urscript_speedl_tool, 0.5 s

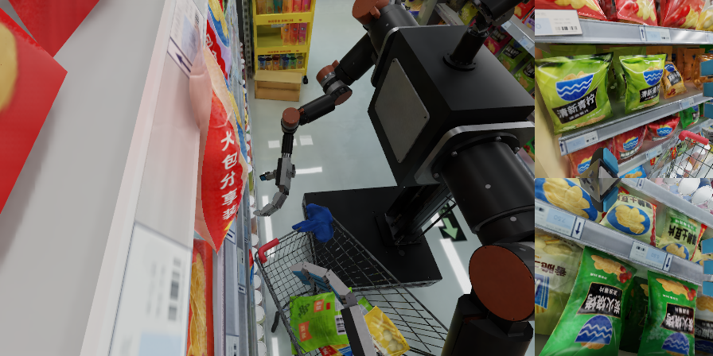R -29 1058 678, -93 34 15, 22 18 96, 141, tips -101 -34 150, -163 -199 128, -135 -220 124, -106 -237 122. L 89 720 68, -92 38 -9, -23 -33 92, 144, tips -105 35 147, -157 205 127, -127 221 126, -95 234 127. Camera 583, 0 83 57, 100 0 0

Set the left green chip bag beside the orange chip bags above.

speedl(in_tool([0.112, -0.211, -0.071, 0.17, 0.25, 0.11]), a=5) # right
rq_move(1) # right
set_thumb([0.000, 0.000, 0.000]) # right
set_index([0.000, 0.000, 0.000]) # right
set_middle([0.000, 0.000, 0.000]) # right
set_ring([0.000, 0.000, 0.000]) # right
speedl(in_tool([0.000, 0.000, 0.000, 0.00, 0.00, 0.00]), a=5) # left
rq_move(1) # left
set_thumb([0.000, 0.000, 0.000]) # left
set_index([0.000, 0.000, 0.000]) # left
set_middle([0.000, 0.000, 0.000]) # left
set_ring([0.000, 0.000, 0.000]) # left
